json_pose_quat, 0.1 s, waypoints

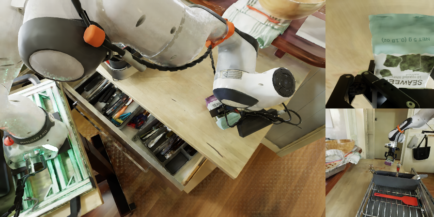R 622 -228 66, 3 30 -95, -100 7 -1, 79. Camera 242 -433 778, 22 40 -89, 88 -48 1
{"arm": {"position": [0.622, -0.228, 0.066], "rotation": [0.114, -0.675, 0.722, 0.101], "gripper": 0.079}}

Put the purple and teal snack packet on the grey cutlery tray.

{"arm": {"position": [0.618, -0.229, 0.078], "rotation": [0.107, -0.665, 0.732, 0.103], "gripper": 0.078}}
